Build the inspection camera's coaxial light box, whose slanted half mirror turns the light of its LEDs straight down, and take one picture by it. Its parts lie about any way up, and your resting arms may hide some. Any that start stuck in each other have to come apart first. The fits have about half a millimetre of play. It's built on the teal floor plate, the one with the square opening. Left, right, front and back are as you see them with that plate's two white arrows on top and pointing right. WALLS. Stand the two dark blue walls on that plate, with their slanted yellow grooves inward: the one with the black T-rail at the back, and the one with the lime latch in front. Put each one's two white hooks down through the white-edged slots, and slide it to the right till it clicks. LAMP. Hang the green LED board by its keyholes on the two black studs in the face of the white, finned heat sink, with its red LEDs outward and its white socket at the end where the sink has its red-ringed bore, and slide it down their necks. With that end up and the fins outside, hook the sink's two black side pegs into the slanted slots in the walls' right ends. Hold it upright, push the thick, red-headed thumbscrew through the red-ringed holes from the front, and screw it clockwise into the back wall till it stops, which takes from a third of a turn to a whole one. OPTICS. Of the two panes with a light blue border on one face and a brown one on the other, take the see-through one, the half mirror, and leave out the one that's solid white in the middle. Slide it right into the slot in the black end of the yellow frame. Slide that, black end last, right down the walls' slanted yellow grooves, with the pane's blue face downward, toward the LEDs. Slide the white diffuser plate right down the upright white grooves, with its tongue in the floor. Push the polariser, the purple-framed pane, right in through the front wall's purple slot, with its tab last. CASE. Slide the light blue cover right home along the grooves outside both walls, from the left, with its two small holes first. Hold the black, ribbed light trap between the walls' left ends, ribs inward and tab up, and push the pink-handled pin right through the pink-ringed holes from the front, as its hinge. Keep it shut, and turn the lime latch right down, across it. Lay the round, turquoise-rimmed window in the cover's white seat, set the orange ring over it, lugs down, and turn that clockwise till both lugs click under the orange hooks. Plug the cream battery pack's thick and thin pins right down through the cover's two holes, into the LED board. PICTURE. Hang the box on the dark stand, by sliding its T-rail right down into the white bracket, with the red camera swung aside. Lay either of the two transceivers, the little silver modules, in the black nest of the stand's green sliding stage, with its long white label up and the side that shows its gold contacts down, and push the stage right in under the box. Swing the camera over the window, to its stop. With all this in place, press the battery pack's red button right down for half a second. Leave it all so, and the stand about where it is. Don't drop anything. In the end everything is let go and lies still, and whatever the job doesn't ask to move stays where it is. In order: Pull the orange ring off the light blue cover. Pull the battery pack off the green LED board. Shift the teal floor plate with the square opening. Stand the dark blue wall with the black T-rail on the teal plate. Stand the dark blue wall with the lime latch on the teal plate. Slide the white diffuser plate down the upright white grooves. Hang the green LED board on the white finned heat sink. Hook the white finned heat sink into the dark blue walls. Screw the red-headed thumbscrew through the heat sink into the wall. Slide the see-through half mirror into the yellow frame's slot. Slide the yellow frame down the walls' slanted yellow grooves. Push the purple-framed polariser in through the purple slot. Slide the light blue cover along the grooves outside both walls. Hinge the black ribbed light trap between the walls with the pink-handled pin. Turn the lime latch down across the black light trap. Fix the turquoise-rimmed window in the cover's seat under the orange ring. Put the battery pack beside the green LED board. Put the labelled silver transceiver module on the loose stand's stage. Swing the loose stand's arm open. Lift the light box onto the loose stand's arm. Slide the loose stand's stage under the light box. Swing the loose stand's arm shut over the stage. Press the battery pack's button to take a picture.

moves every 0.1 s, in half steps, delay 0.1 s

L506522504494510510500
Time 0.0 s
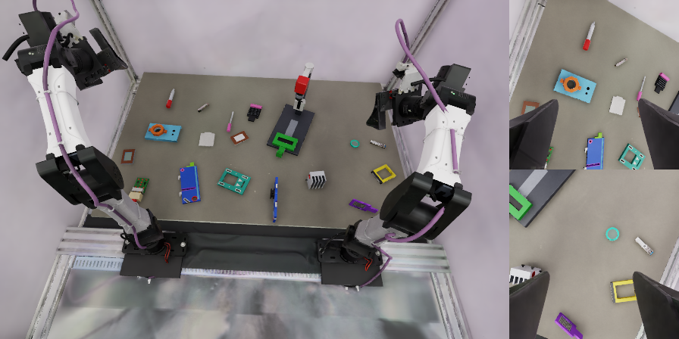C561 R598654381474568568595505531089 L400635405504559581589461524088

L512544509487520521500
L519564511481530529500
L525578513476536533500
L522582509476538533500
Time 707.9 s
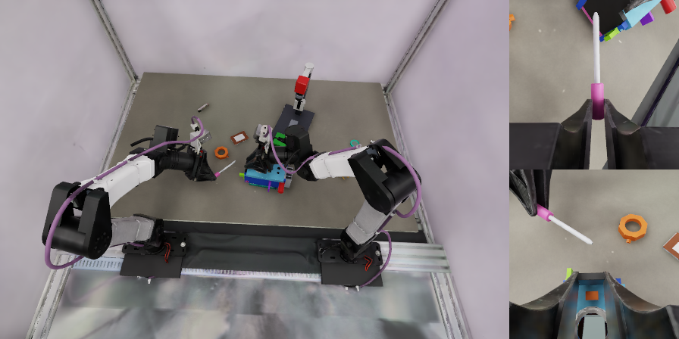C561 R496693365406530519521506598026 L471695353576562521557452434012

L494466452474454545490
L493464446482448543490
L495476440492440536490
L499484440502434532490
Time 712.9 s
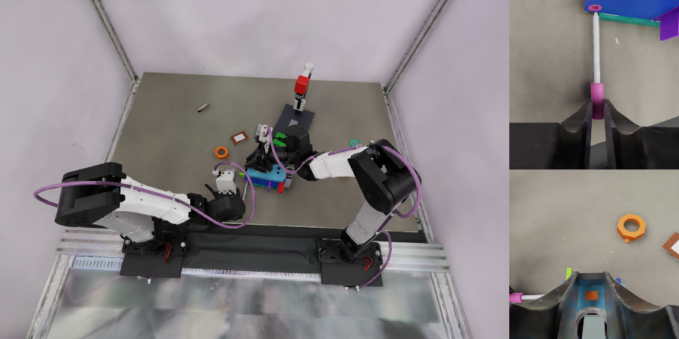C561 R496693365406530519522506597026 L492714334539566565592464481013

L498500506
L500500506
hold
hold
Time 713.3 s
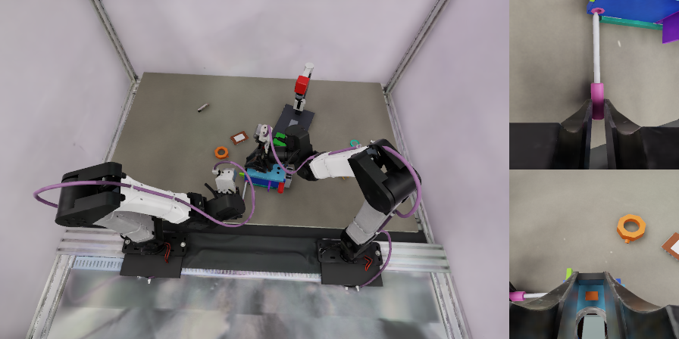C561 R496693365406530519522506597026 L492714335538566565592465482013

hold
hold
hold
hold
hold
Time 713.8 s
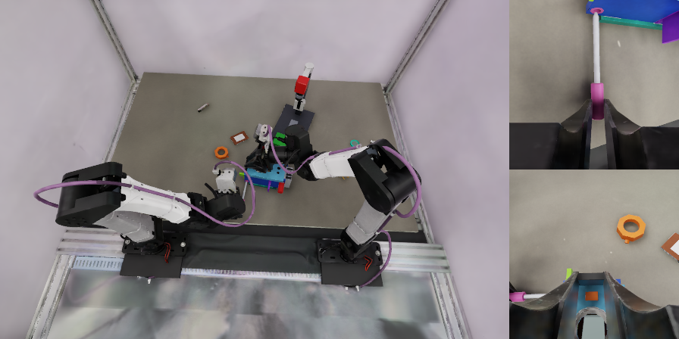C561 R496693365406530519522506597026 L492714335538566565592465482013

hold
hold
L502498504
L504498508
L504498508
L504498506
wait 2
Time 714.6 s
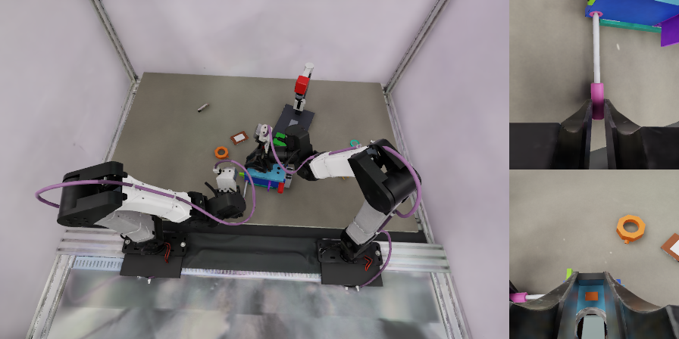C561 R496693365406530519522506597026 L492714336538566565592465482013

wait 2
L502500504
L502500508500502500490
L502500506
hold
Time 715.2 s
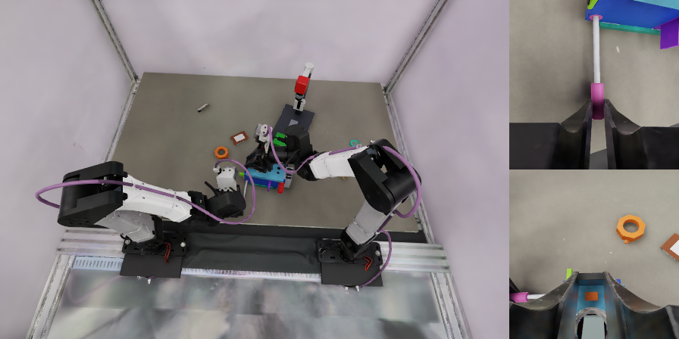C561 R496693365406530519522506597026 L492714337538566565592465482013

hold
hold
hold
hold
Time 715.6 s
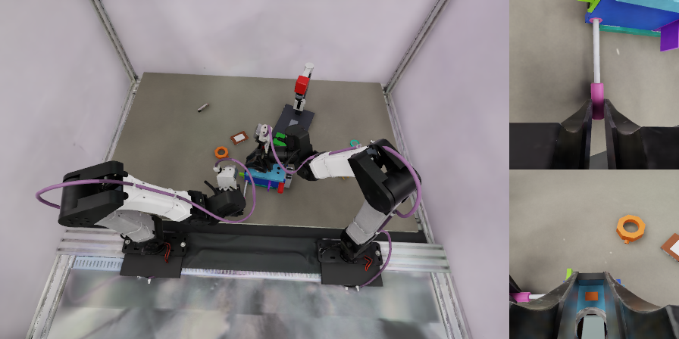C561 R496693365406530519522506597026 L492714337538566565592465481013

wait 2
L500500500
L502502504
L502502508
L502502510
R500502498 L503500512502500500490
L503500514
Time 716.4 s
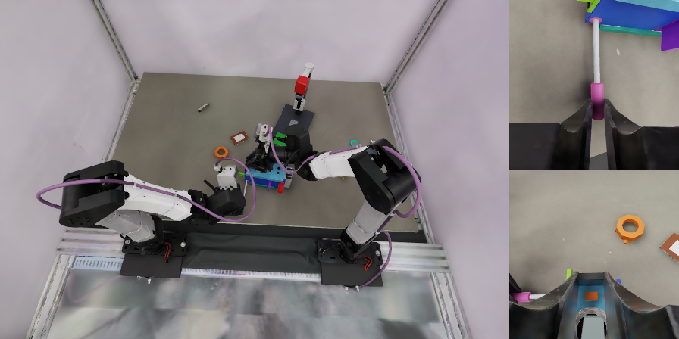C561 R496693366407529520522505597026 L493714338539566564592465481013

L501500512
L500500510
L500498508
L500498508
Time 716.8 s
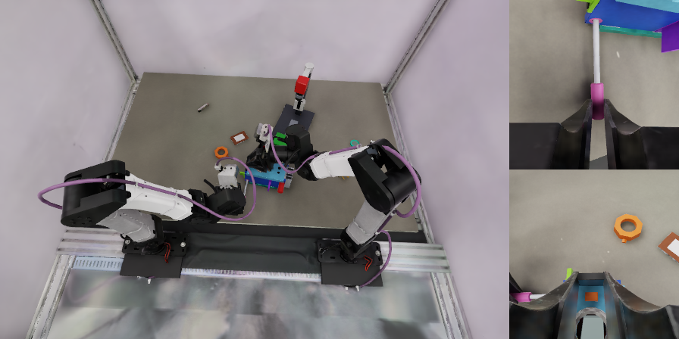C561 R496693366407530520523505597026 L493714338539566565592466480013

R500502496 L500498508
L500498508
R500502496 L500498508
R500502496 L500498506
hold
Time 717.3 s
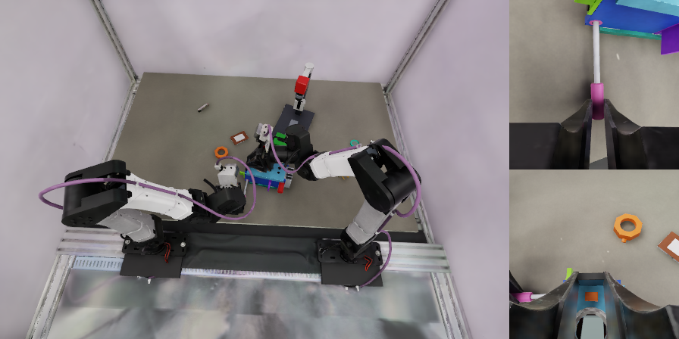C561 R496693366407530520523505597026 L493714339539566565592465480013

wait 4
R500500496500500504490 L500498504
R502500496500500506490 L500498504
R502500496500500508490 L500498506
R502500498500500510490 L500498508
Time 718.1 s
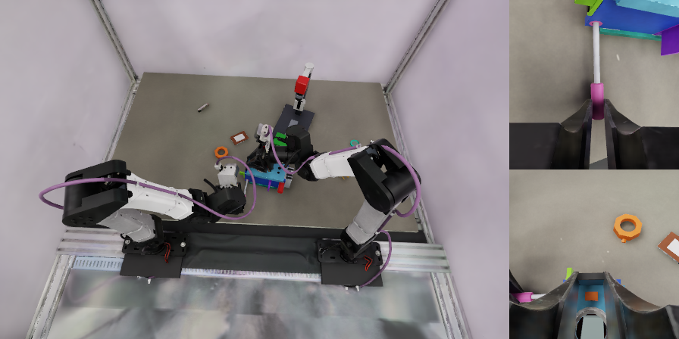C561 R496693366406529521523505597026 L493714339539566565592465481013

R500498498500498508490 L500498508
R500498496500498506490 L502498508
R500500494 L502498504
R500500494
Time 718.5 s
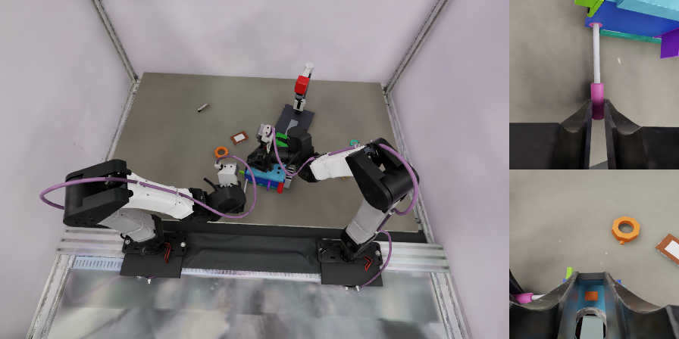C561 R497693366406526522524504597026 L493714340538566565592466481013

R500500494
R500500494
R500500494
R500500494
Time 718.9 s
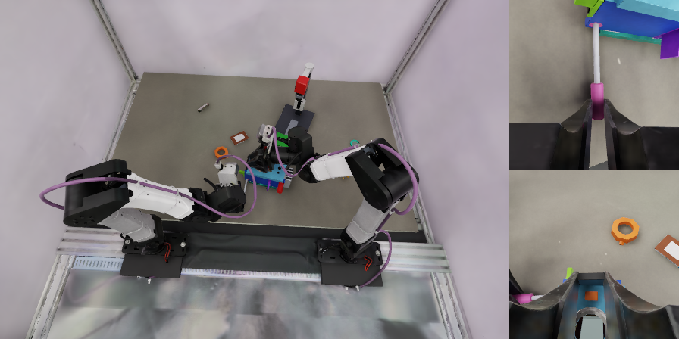C561 R497693366406525522524504597026 L493714340538565565592466481013

R500502494
R498502494
R498502494
R498502494
R498502494
R498502494
R498502494
R498502494498498500509 L500498508500500498509
R498500494 L499498512
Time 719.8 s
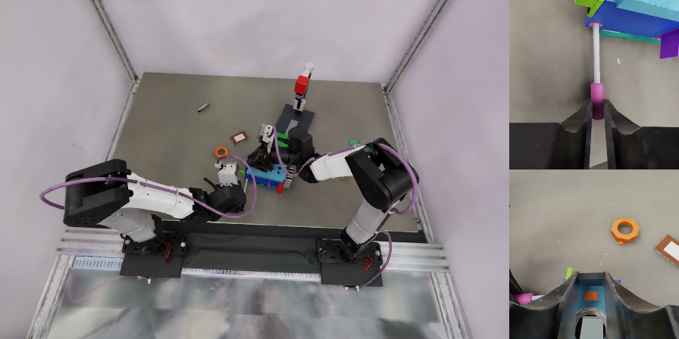C561 R497693367406525522524504597026 L493714340538566565592466481013

R498502494 L497496518
R500502496 L497494522
L497494520
L495492522506496500500
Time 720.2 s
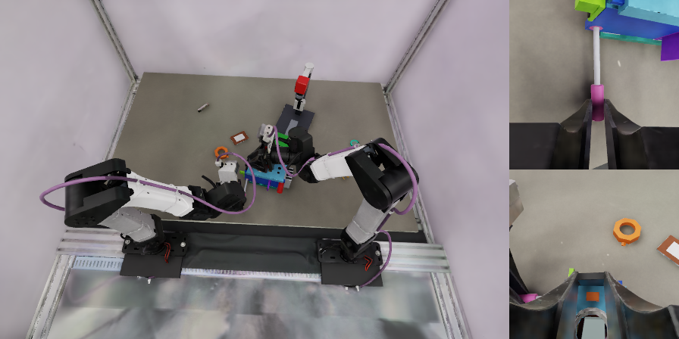C561 R496693364405524518520507598027 L493714343540566564591463481013

R502504510504504496500 L491496516
R504504510504506496500 L491496514
R504504510504506496500 L493496512
R502504510504506496500 L492498508
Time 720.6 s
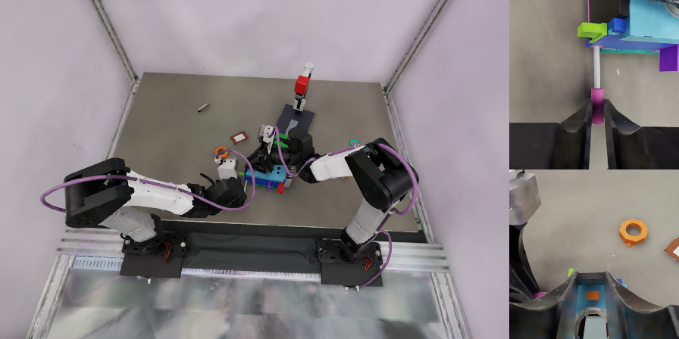C561 R496693364405524518520507598027 L493714344540566563591463480013

R504504510504506496500 L492498508504496504500
R504504510504506496500 L492498508504496504500
R504502510504504498500 L492496506
R504502510 L492498506
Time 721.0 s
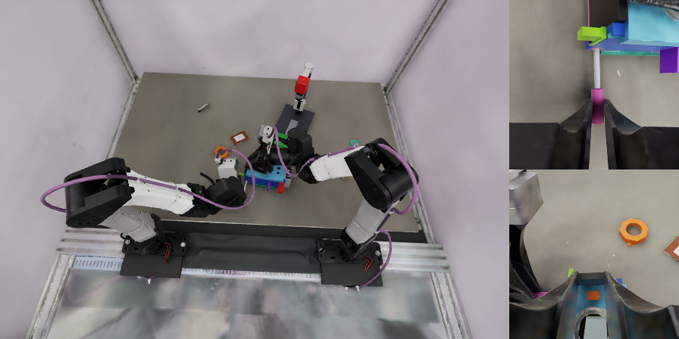C561 R496693364405524518521507598027 L493713344540566564591463480013

R504502510 L492498504
R504500510 L492500502
R504500508 L492500500
R504500508 L492502500
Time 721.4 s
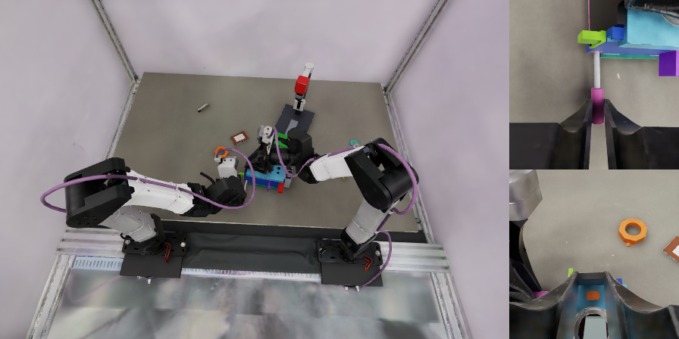C561 R496693365405525519521506598027 L493713345539565565591464481013

R504500506 L494502498
R504500506 L494502498
R502500506 L494502498
L494502496
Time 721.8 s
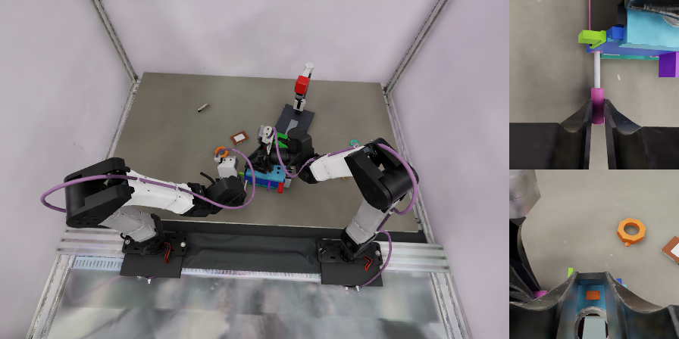C561 R496693365405525519521505598027 L493713345539565565591464481013

L494504496
L494504496
L496504504
L499504514
L501502522
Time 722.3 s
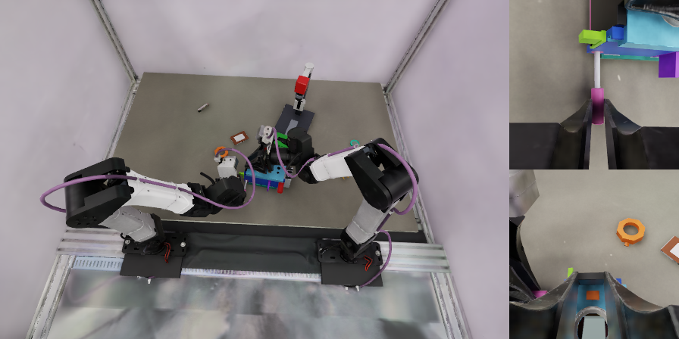C561 R496693365405525519521505598027 L493713345539565566591465481013

L503502530
L508502534
R498500494 L510502538
R498500490 L512502537
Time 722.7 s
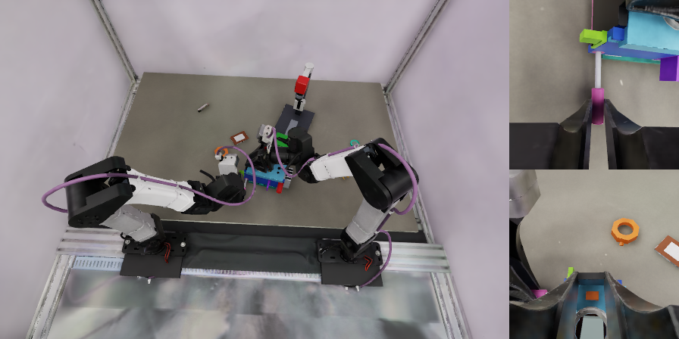C561 R497693367406525523524503597027 L493713348538566565592467480013

R497502488496496500500 L512500535
R495502484494494500500 L512500535
R495500484494494500500 L512498535500498494500
R495500484494494502500 L512498537500498494500
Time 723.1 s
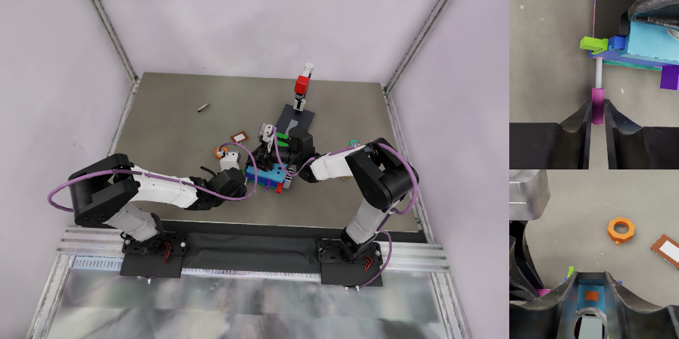C561 R497693368406525523525503597027 L493713350538567564592467480013

R495502486494494500500 L512498537500498494500
R495500486496496500500 L511498531502496494500
R496500490 L509498526502496494500
R498500492 L507498520502498494500
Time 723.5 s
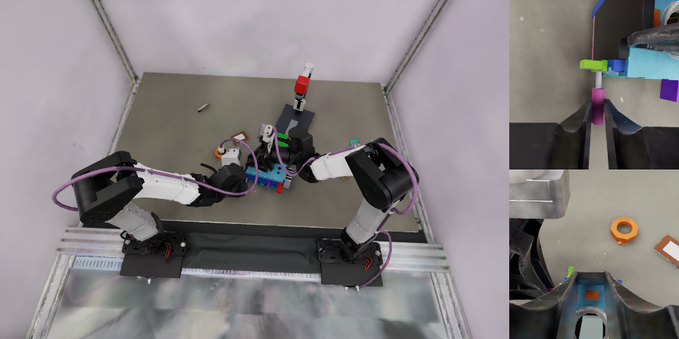C561 R497693367406525522523504597027 L494713353538567564592467480014

R498500494 L507498520502498494500
R500500496 L507498518502498494500
L507498518502498494500
L507498516502498494500
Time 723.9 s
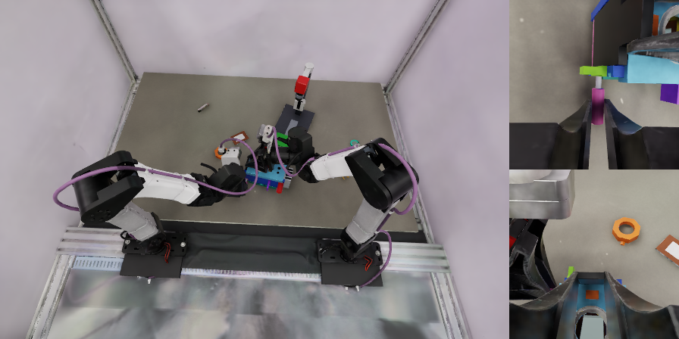C561 R496693366405525521522505597027 L494713354538566564592466480014

L507498512
L504498506
R502500504
R502500504
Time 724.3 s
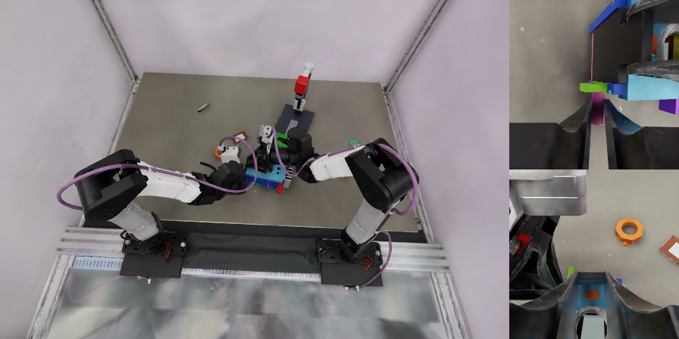C561 R496693365405525520522505597027 L495713355539565565592465481013

R502500504
R502500504
L502500498500500500516
L502500498500500500516
R502500504 L502500496498500500513
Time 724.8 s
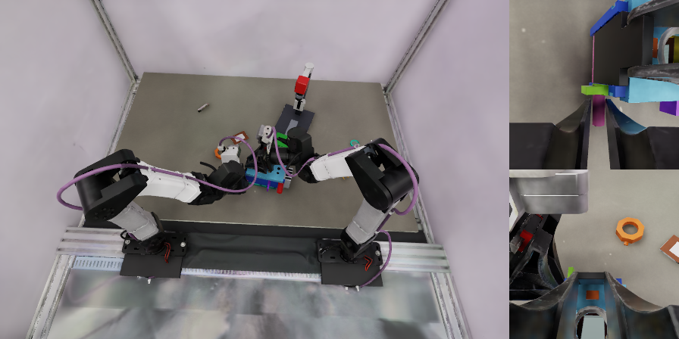C561 R496693365405526519521507597027 L494713357537565567592465482028

R502498508 L507504488
R502498508 L509504486496506500500
R502498508 L507504486496506500500
R502498508 L507504488496506500500
R502498508 L506504490
R502498508 L506504490
R502498508 L504504490
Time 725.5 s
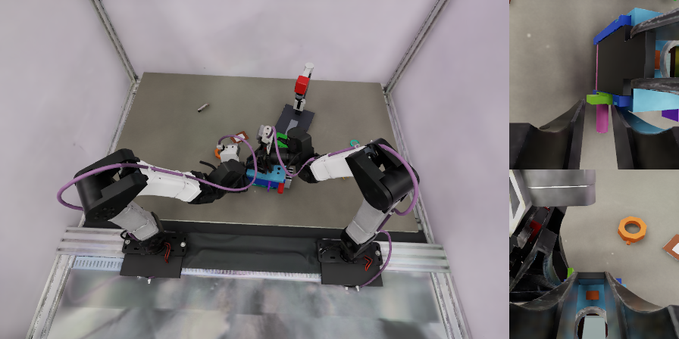C561 R496693365405526519521507597027 L494712357538565566592465482029

R502498508 L502504492
R502498508 L498506492
R502500508 L496504496
R502500506 L496504498
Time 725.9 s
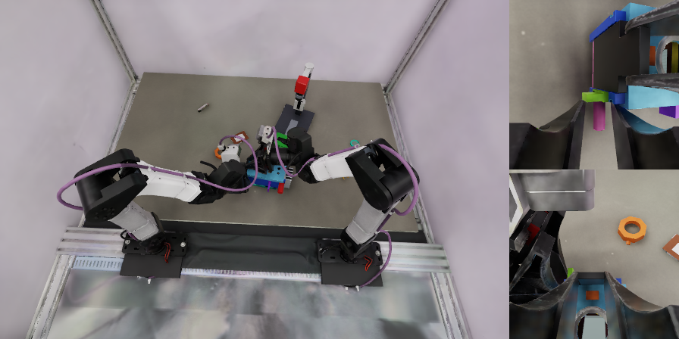C561 R496693365405526519521506597027 L495713356538565565592465481029

R502498506 L498502498
R500498506
R500498506
R500498504
R500498504
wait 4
R504500502 L496496492
R508502502 L495490486
R510502502 L493488482
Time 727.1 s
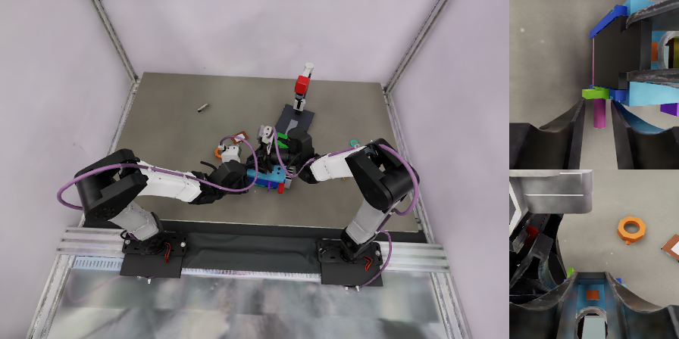C561 R496693365405526520522506597027 L495713354539566564592466480029

R512502499 L491482482
R512504499 L490480490504494496500
R512504499 L486482493506490496500
R510504500 L482484495508488496500
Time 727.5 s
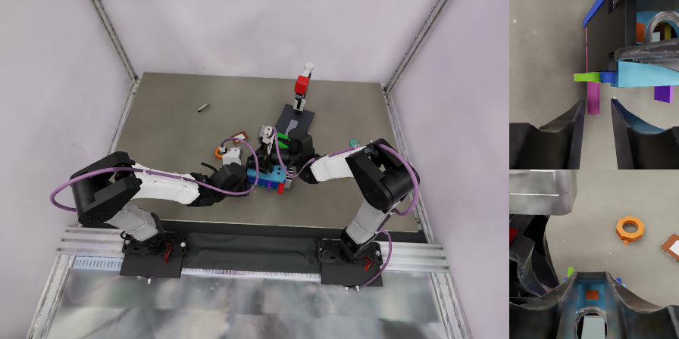C561 R497693365405525520522506597027 L496711352540565564591465478029

R508504498 L478486495510488496500
R508504498 L478488499508488496500
R508504498 L482490503506490496500
R508504498 L486494505504492496500
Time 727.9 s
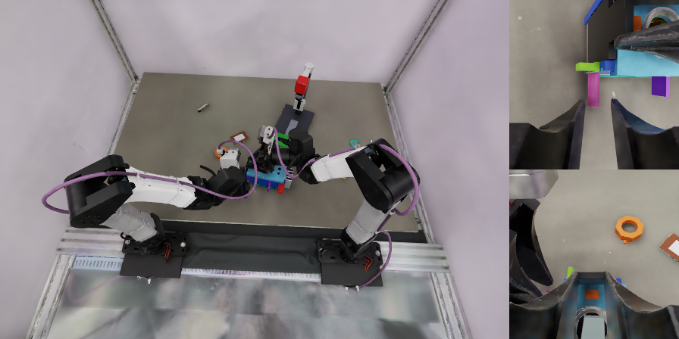C561 R497693365405525521523505597027 L494709351539563567591465480029

R506504498 L488496505502492498500
R502504496 L488496503502494498500
R500504496 L490496504502494498500
R500502498 L490496502502496498500
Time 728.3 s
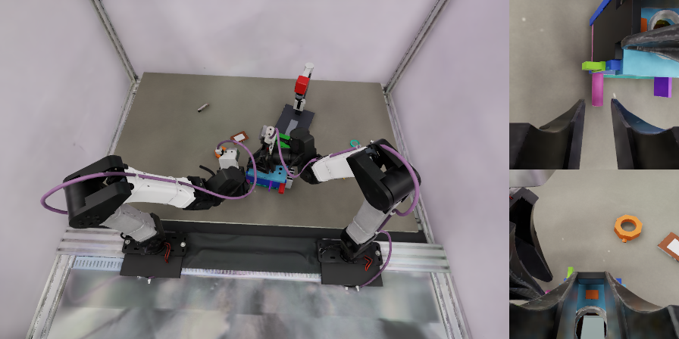C561 R498693365405525521522505597027 L494709351539563568591464481029

L492498502
L496500502
hold
hold
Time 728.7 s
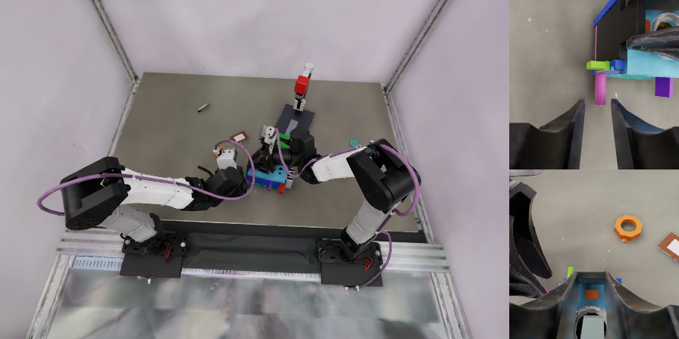C561 R498693365405525520522505597027 L493709351538562569591464482029

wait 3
L498494504510494494471
L494486508518488489471
L491480514525484485481
L495468520527482481500
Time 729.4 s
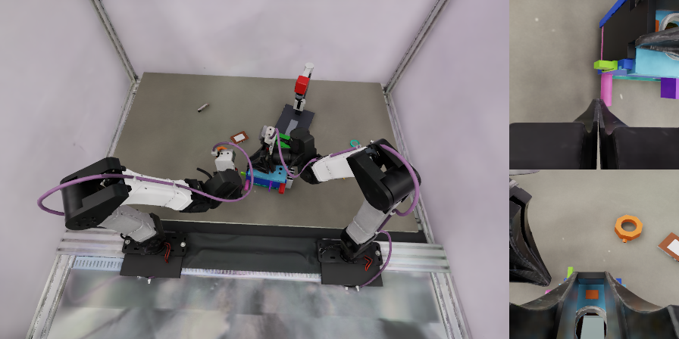C561 R498693365405525520522505597027 L490710351536559572592465483000

L501460524529482479500
L503458526529484477500
L503460522527484479500
L499464522525484479500
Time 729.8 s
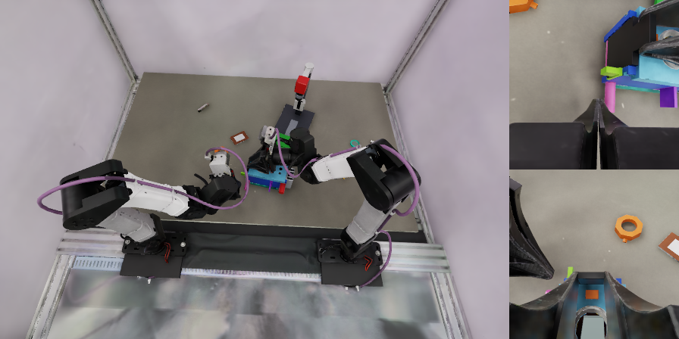C561 R498693365405525520522505597027 L489707353534547581590460485000

L501468518523488483500
L503478514515492487500
L504486510510496494500
L506492506506498498500
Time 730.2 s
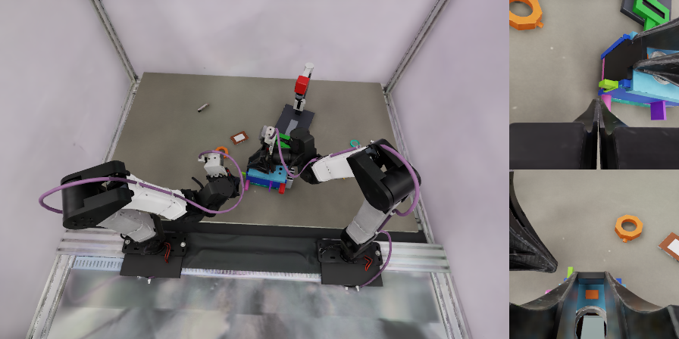C561 R498693365405525520522505597027 L489703356533538587588454487000

L506498502
L504502500
L504502500
L504502500
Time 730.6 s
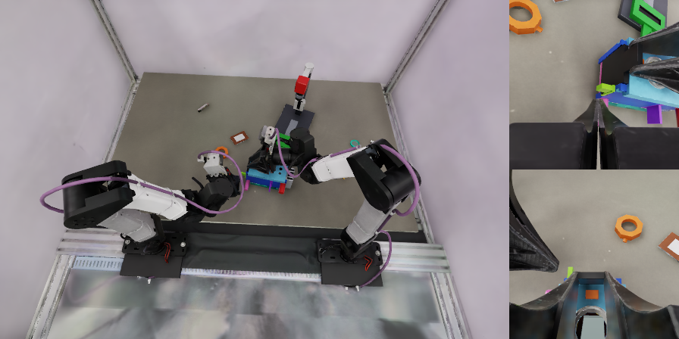C561 R498693365405525520522505597027 L489703356532537587588454487000

hold
hold
hold
hold
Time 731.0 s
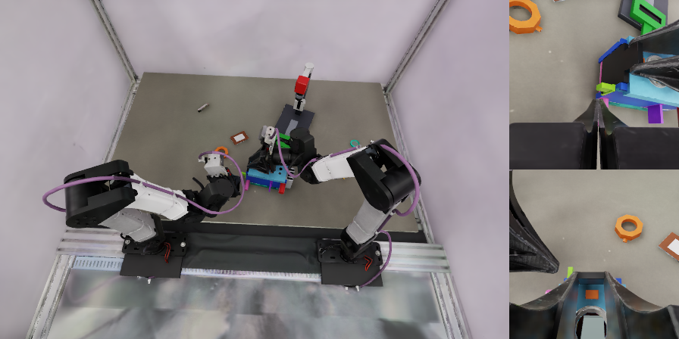C561 R498693365405525520522505597027 L489703356532537587588454486000

hold
R504502500 L506498508
R506502502 L511498514
R506502502 L515498519
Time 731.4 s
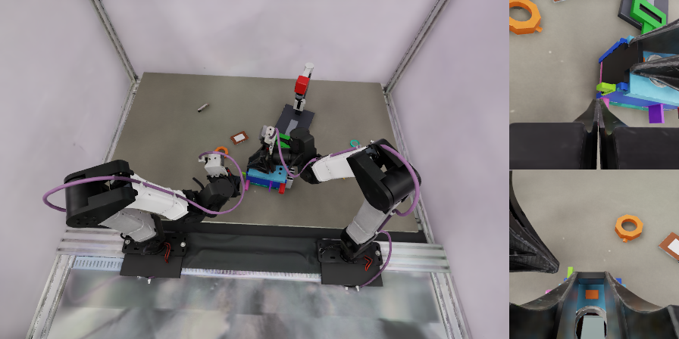C561 R498693365405525520522505597027 L489704356532537587589456486000

R506502502 L521492523
R504502502 L519486527
R504504502 L517482529
R504502502 L517484531500504496500
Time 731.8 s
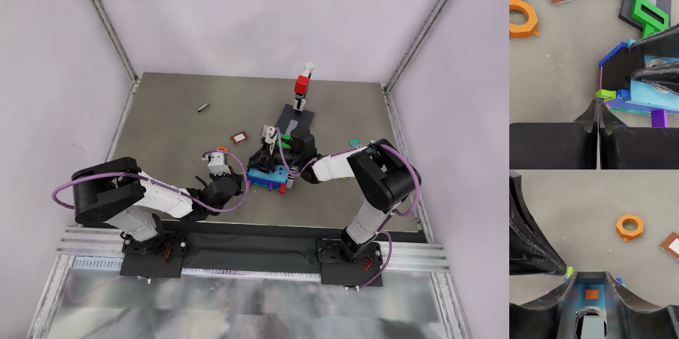C561 R498693365405525519521506598027 L491704359531537588589457486000

R504502502 L517488531500504496500
R504502502 L518494533500504496500
R502502502 L518496533500504494500
L515500531500504494500
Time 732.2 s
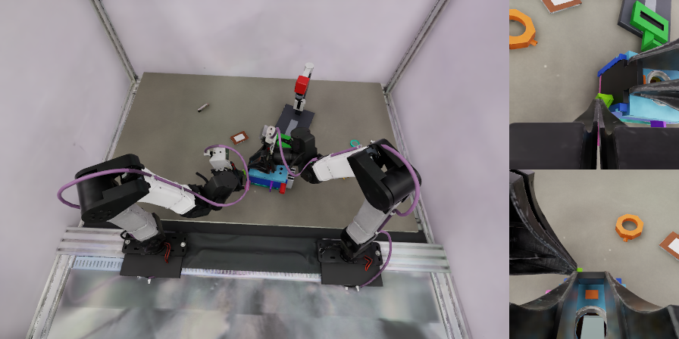C561 R498693365405525519521506598027 L492704362531537588589457486000

L515502529500504494500
L515502523500504494500
L515504515498504494500
L515506511498504494500
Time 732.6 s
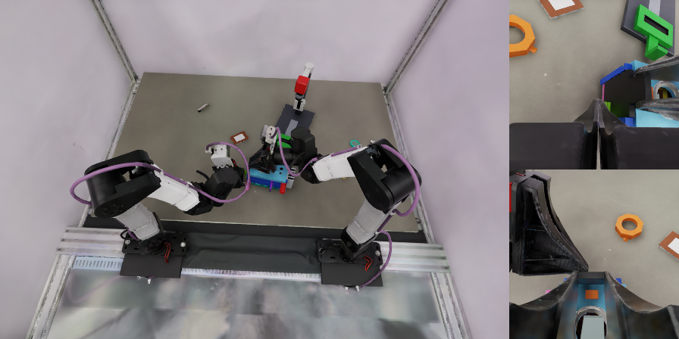C561 R498693365405525519521506598027 L492705366531536588589457487000

L512512507498504494500
L512518505498506496500
L510518504496506498500
L506518500494506500500
